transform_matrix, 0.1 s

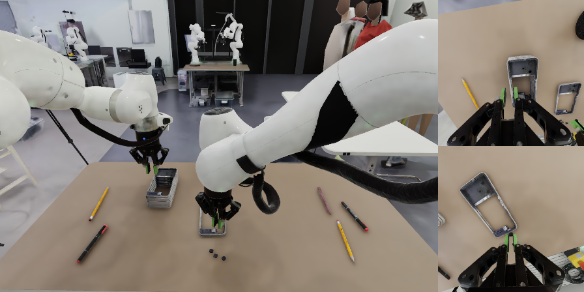R 435 1 54, 0 0 -100, -40 -92 0, 9. L 649 245 95, 1 2 -100, -1 -100 -2, 18. Camera -104 -9 585, 89 1 -46, 1 -100 0
right matrix: 0.918 -0.397 -0.001 0.435 -0.397 -0.918 0.005 0.001 -0.003 -0.004 -1.000 0.054; gripper: 0.009
left matrix: 1.000 -0.012 0.008 0.649 -0.012 -1.000 0.021 0.245 0.008 -0.021 -1.000 0.095; gripper: 0.018

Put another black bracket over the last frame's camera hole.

right matrix: 0.876 -0.483 0.003 0.493 -0.483 -0.876 -0.004 0.004 0.005 0.002 -1.000 0.053; gripper: 0.000
left matrix: 1.000 -0.012 0.008 0.649 -0.012 -1.000 0.021 0.246 0.008 -0.021 -1.000 0.095
